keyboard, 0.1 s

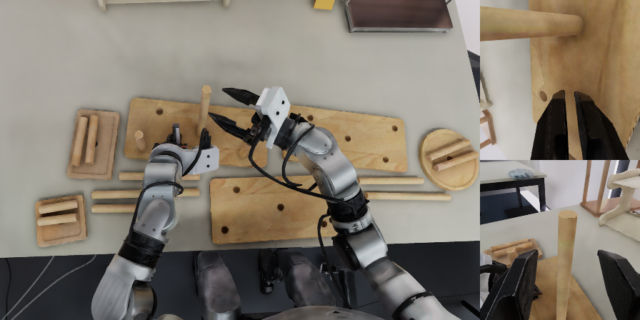R 52 515 237, -89 14 44, 45 0 89, 45. L -25 659 222, 6 73 68, 6 68 -73, 6. Camera 704, 15 95 26, 99 -16 0

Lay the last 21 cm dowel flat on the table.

L> a1 x1
